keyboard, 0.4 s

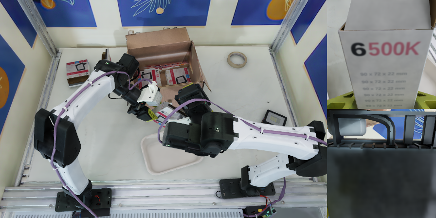R 106 605 392, 6 29 96, -54 -79 27, 90. L -28 725 410, 73 63 -26, -32 -2 -95, 37. Camera 942, -1 86 51, 100 1 0

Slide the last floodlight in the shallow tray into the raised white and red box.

R> a1 s1 x19 L> x11
